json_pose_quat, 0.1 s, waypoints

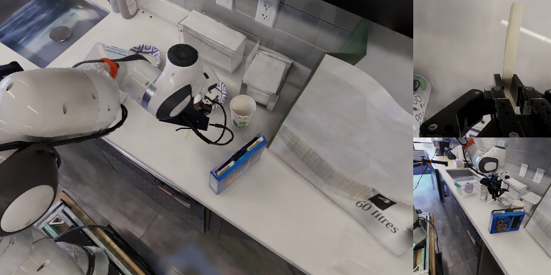R 558 59 110, 12 7 -99, -46 89 1, 16. Camera 201 -308 949, 35 29 -89, 66 -75 1
{"arm": {"position": [0.558, 0.059, 0.110], "rotation": [0.066, -0.233, 0.970, 0.022], "gripper": 0.016}}

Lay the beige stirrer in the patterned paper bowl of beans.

{"arm": {"position": [0.616, 0.079, 0.114], "rotation": [0.069, -0.255, 0.964, 0.018], "gripper": 0.001}}
